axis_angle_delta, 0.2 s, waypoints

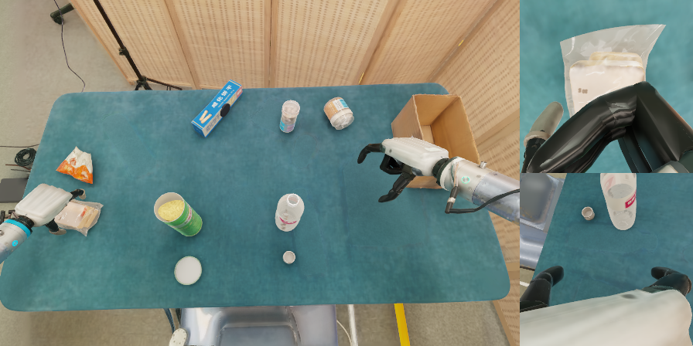R 434 -248 234, -29 53 -79, 95 27 -17, 90, tips -1 79 136, -7 153 141, -18 81 92, -32 81 77, -46 84 65. L 404 517 47, -7 -9 -99, 96 -28 -4, 89, tips 9 72 137, 21 153 147, 26 73 91, 37 79 72, 53 79 64. Camera 221 -15 798, 37 2 -93, 1 -100 -1

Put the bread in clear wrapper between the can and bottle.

right position: 0.0 0.0 0.0; gripper: 9.6; thumb: 0.0 0.1 -0.1; index: 0.0 0.0 0.0
left position: -0.1 0.0 -0.3; rotation: -0.72 -0.16 -0.67 0.7; gripper: 5.6; thumb: -0.2 1.2 -0.8; index: 0.2 -1.7 0.1
